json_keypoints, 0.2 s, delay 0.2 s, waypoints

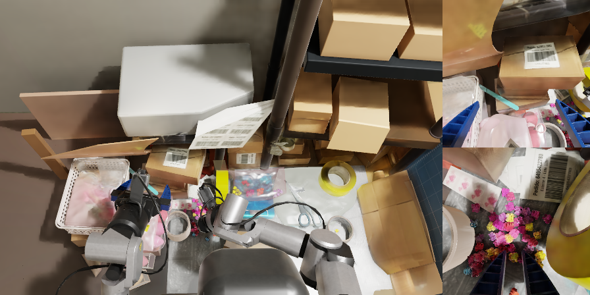R 405 40 26, 32 23 -92, 45 -89 -7, 21. L 436 216 255, 81 -13 -57, -18 -98 -3, 102. Camera 0 25 1307, 47 -2 -88, -2 -100 2
{"right": {"points": [367.1, 12.1, 136.6, 395.7, 57.8, 27.5, 414.1, 21.6, 24.8]}, "left": {"points": [338.6, 231.9, 324.1, 424.5, 155.8, 253.6, 446.9, 275.9, 257.2]}}

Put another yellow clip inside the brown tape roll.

{"right": {"points": [365.9, 12.6, 134.8, 399.0, 48.9, 24.9, 408.1, 31.1, 23.6]}}
